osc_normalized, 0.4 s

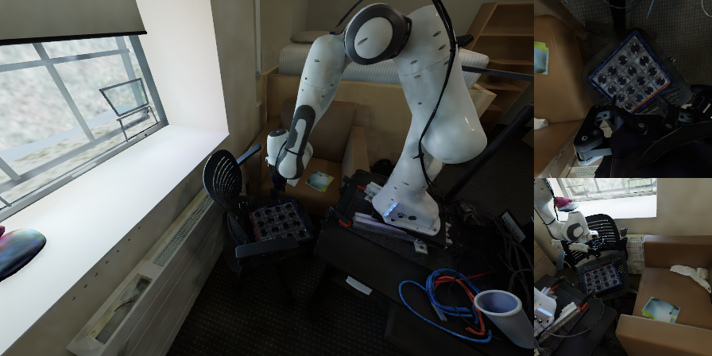R 441 115 -56, -7 -2 -100, -15 99 -1, 88. Camera 117 684 618, 44 -63 -65, -82 -57 0

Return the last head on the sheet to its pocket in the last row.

[0.015, 0.007, 0.019, 0.002, 0.004, -0.001, -0.99]
